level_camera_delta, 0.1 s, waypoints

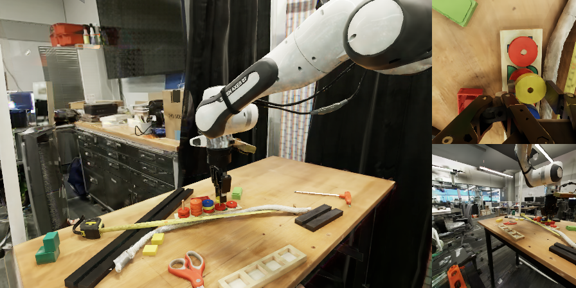R 5 353 771, 3 100 -1, 31 -2 -95, 35. Camera 407, -1 22 97, 100 3 0

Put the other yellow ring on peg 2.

R497500503501502503465
